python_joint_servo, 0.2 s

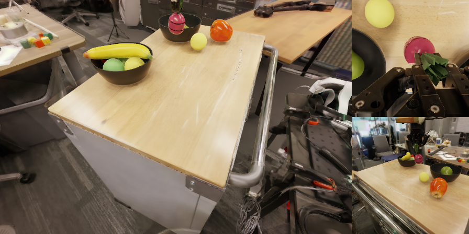R joints -1 16 -6 -98 1 114 -10, 634 -78 157, 0 -2 -100, -3 100 -2, 22. Camera 407 443 300, 27 -62 -73, -91 -40 0
arm.servo_j([-0.019, 0.281, -0.111, -1.708, 0.018, 1.993, -0.168])
arm.gripper.move(0.022)

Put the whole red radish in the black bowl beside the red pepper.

arm.servo_j([-0.067, 0.322, -0.124, -1.641, 0.048, 1.963, -0.238])
arm.gripper.move(0.000)
